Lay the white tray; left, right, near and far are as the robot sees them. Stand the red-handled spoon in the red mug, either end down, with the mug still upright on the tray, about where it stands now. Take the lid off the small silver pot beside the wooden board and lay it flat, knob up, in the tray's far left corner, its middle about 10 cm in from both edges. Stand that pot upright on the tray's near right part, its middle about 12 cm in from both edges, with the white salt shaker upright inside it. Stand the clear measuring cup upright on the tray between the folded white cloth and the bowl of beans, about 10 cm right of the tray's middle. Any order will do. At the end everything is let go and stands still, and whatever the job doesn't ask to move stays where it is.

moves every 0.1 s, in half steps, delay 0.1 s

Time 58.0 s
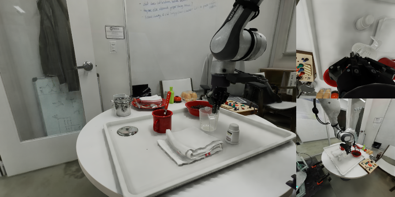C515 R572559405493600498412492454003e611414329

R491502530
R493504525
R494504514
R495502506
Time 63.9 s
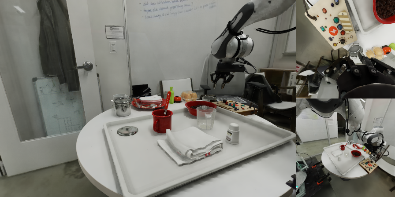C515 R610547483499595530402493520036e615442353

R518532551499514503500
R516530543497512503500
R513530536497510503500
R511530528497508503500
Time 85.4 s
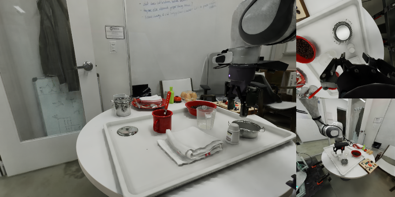C515 R577548374501600501505501400065e614401302

R497558503
R496566508
R495564510498500507500
R488556510498500507500
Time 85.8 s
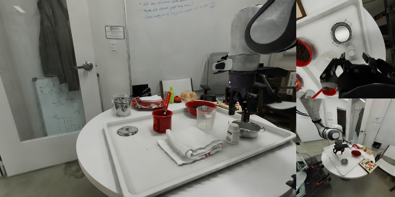C515 R579554373504600500506500400065e616402308

R485546513500500506500
R485536513502502506500
R485530511502502506500
R487526510
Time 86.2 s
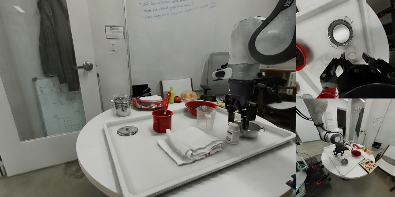C515 R578560373502600499506499400065e618406316

R488524510
R491524511
R491522511
R491516511
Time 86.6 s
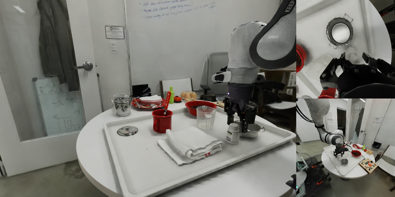C515 R578563374502600499506498400065e619407319

R490512509
R492508509
R492506509
R492504509
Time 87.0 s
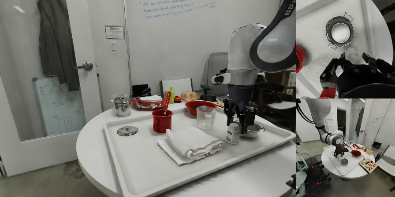C515 R578564374502600498505498400065e619408321

R492504509
R494504506
R497504505
R499502503
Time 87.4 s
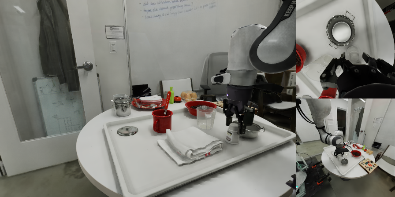C515 R577565375501600500505500400065e618408321

hold
hold
hold
hold
R500500500500498500460
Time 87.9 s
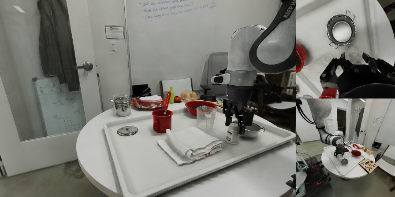C515 R577565375500600500505500400065e618409322

R500500500500498500460
R500500500500500500460
R500500500500500500460
R500500500500500500460
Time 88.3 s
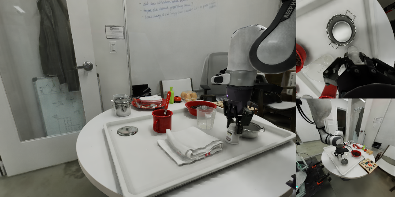C515 R577565375500600500505500400041e618409322

R500500500500500500461
R500500500500500500462
R500500500500500500461
hold
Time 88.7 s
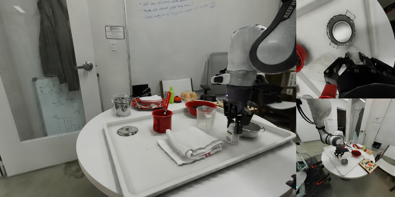C515 R577565375500600500505500400038e618408321

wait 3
R500474500
R500450500
R504410501
R516376499
R547382509500498494490
R572402517501496491490
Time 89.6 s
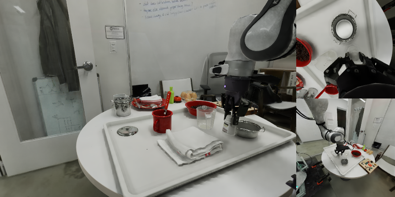C515 R575555378497600500504500400038e618405314

R572438509500498492490
R574472508498498494490
R567496506
R563506508493500498490
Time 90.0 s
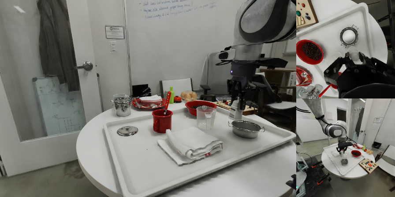C515 R583545383500600503505503400038e616401304

R557510509493500498490
R547510509493498498490
R535512510496496499490
R526510509496496499490
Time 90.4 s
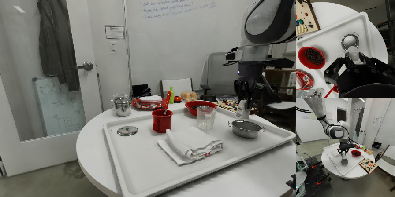C515 R591546385500600502504502400038e618401305

R522510510
R521510508
R520510511
R520510511
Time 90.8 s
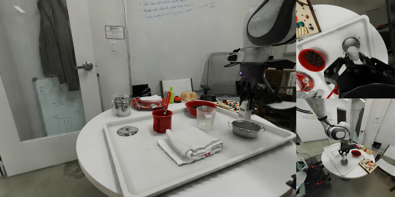C515 R594548387501600502505502400038e620402307

R518508509
R513506507
R509504503
R507502502
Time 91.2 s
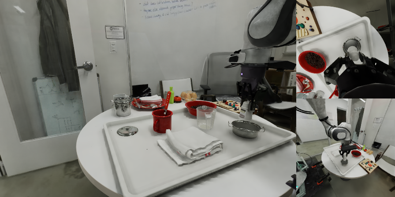C515 R595548388501600501504501400038e621402309

R506502500
R506502500
hold
hold
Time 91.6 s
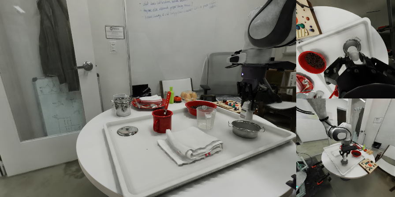C515 R596549388501600501505501400038e621402309

hold
R497498497
R497498497
hold
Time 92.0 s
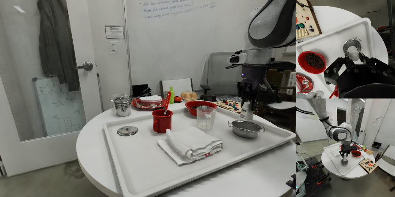C515 R596549388500600501506501400038e622403309

hold
hold
hold
hold
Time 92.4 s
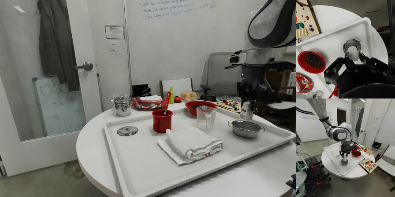C515 R596549388500600500506500400038e622403309

hold
hold
R500516500
R502532499
R502550499
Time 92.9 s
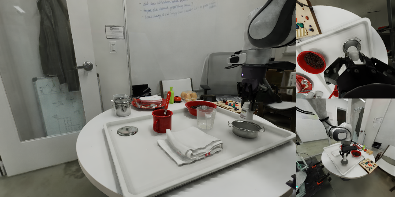C515 R596549388501600500507500400038e622403310

R503558501
R498560507
R492554509502504506490
R488546510504502505490
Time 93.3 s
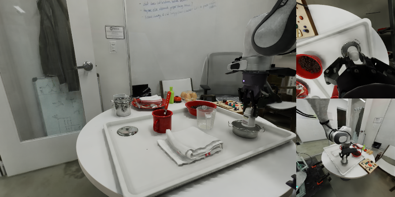C515 R598555387502600499507498400038e624405315

R488538510
R488532510
R490530507
R490528507
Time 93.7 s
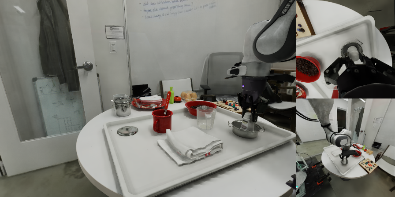C515 R598560387501600498507498400038e626407320

R490528507
R490522507
R490516507
R492512507
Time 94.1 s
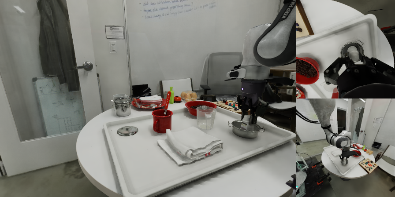C515 R598562387501600498507498400038e626409322

R492510507
R494510506
R494510506
R493508504
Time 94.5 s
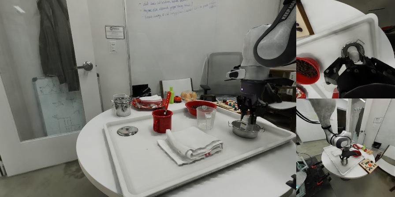C515 R597563388501600499507499400038e626409322

R496506501
hold
hold
hold
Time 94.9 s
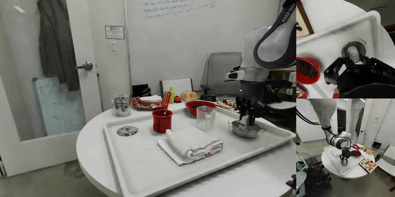C515 R597564388500600500506500400038e626410323

hold
hold
R499498498500500500518
R499498498500500500518
R499498498500500500518
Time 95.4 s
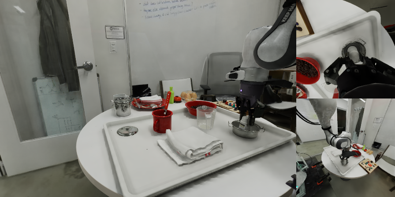C515 R597564388500600500506500400041e626410324

R499498498500500500512
hold
hold
hold
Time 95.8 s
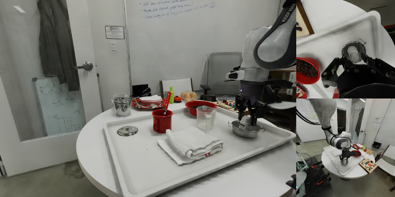C515 R597564388500600500506500400056e626409323

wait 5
R499474498
R499448498
R503408497
R510376493
R515362489496498495517
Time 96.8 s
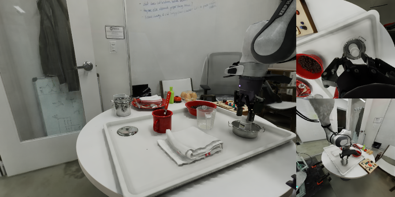C515 R595558389498600501505501400056e625407318

R518358484496498495517
R515378481496498495526
R513398481497496497516
R509436482497496499508
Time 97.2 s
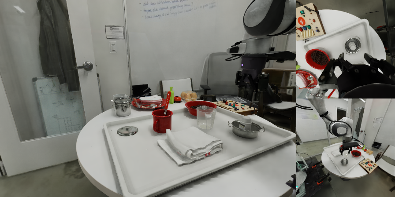C515 R596539390500600501504501400080e618400302

R506466486
R500488485
R496500487495498504500
R495500489493498504500
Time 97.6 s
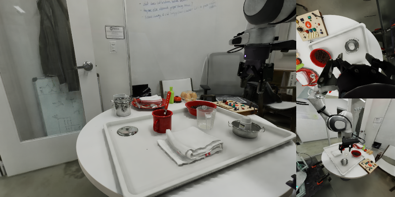C515 R597533389502600503505503400083e615399294

R495500491495498504500
R494498494495498504500
R495496497
R498496501
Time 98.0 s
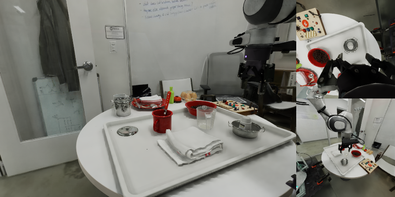C515 R597533388501600500505500400083e615399294

R499494504
R499496504
R501496504
hold
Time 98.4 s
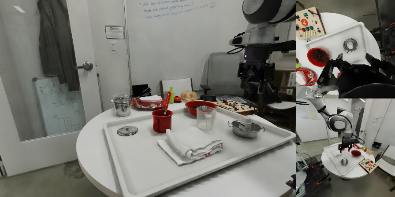C515 R597533388500600500506500400083e615399294

hold
hold
hold
hold
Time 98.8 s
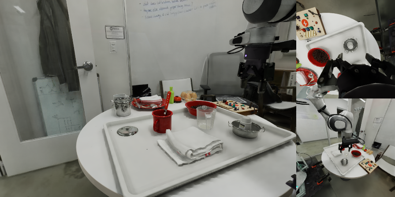C515 R597532388500600500505500400083e615399294

hold
hold
hold
hold
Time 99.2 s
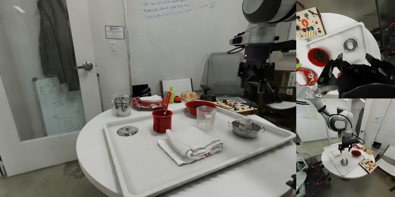C515 R597532388500600500505500400083e615399294

hold
hold
hold
hold
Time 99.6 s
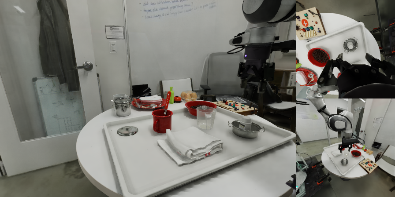C515 R597532388500600500505500400083e615399294

hold
hold
hold
hold
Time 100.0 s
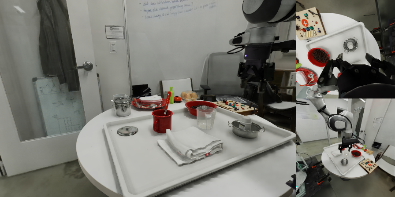C515 R597532388500600500505500400083e615399294

done
